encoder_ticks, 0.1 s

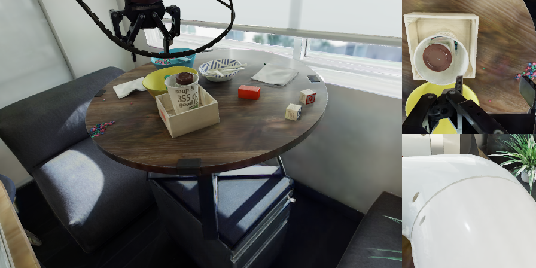R joints 8 -1 -22 -114 6 109 -86, 524 -98 191, -6 12 -99, -94 34 10, 72. Camera 234 -586 366, 51 62 -59, 71 -70 -11
2143,2041,1803,754,2122,3292,1073,72

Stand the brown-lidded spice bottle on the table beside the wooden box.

2122,2119,1790,831,2167,3303,935,72
